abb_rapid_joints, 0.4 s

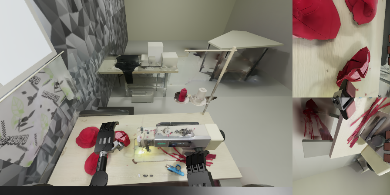R joints 56 -100 -92 -79 -7 -49 -50, 288 -293 106, 61 29 -73, 67 -69 29, 106, tips -34 87 165, 41 198 217, 36 224 192, 34 245 163. L joints 78 93 124 69 101 -40 68, 534 215 62, 58 -75 -30, -68 -66 33, 117, tips -31 -92 165, 55 -217 211, 50 -244 186, 49 -261 153. Torso joints 14. Base. Camera 107 0 884, 73 1 -68, 0 -100 -1
T_ROB_R: MoveAbsJ [56.2,-100.4,-92.5,-78.9,-6.6,-49.1,-50.4], vmax, fine, tool0;
T_ROB_R: g_MoveTo 106.2;
T_ROB_R: Set_thumb [-33.7,86.7,165.3];
T_ROB_R: Set_index [40.6,197.8,216.9];
T_ROB_R: Set_middle [35.5,224.0,192.2];
T_ROB_R: Set_ring [33.8,245.4,163.0];
T_ROB_L: MoveAbsJ [78.2,92.6,123.8,68.8,101.0,-39.6,67.9], vmax, fine, tool0;
T_ROB_L: g_MoveTo 117.5;
T_ROB_L: Set_thumb [-31.1,-92.1,164.7];
T_ROB_L: Set_index [54.9,-217.2,211.0];
T_ROB_L: Set_middle [50.3,-243.8,185.7];
T_ROB_L: Set_ring [48.5,-261.1,152.7];
Set_torso [13.6];
Set_base [0.0,0.0,0.0];

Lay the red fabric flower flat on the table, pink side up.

T_ROB_R: Set_thumb [-33.2,87.0,165.0];
T_ROB_R: Set_index [41.3,197.3,216.3];
T_ROB_R: Set_middle [36.0,223.9,192.1];
T_ROB_R: Set_ring [33.3,245.2,162.9];
T_ROB_L: MoveAbsJ [80.4,93.2,120.7,73.8,99.9,-36.5,72.7], vmax, fine, tool0;
T_ROB_L: g_MoveTo 117.0;
T_ROB_L: Set_thumb [-30.6,-92.4,164.3];
T_ROB_L: Set_index [55.3,-217.4,211.0];
T_ROB_L: Set_middle [50.8,-243.9,185.7];
T_ROB_L: Set_ring [48.3,-261.1,152.7];
